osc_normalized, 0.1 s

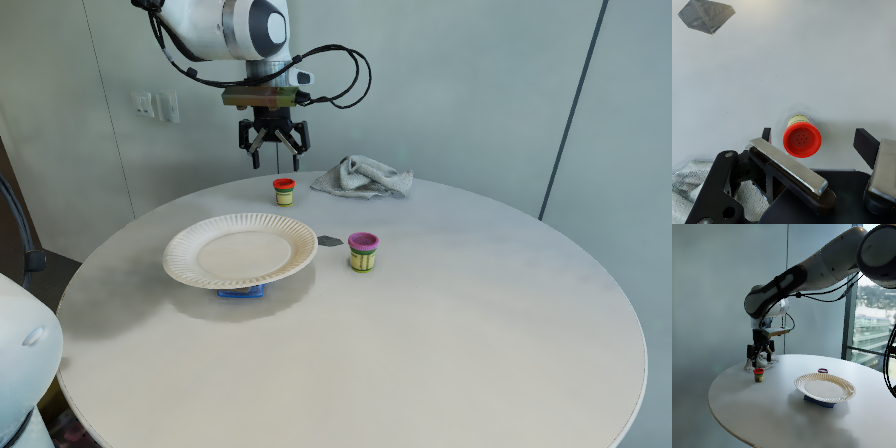R 614 62 93, 0 -3 -100, -20 98 -3, 87. Camera -62 -350 346, 84 33 -44, 38 -92 3

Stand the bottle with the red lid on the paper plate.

[0.000, 0.002, -0.010, 0.007, 0.003, -0.001, -0.99]
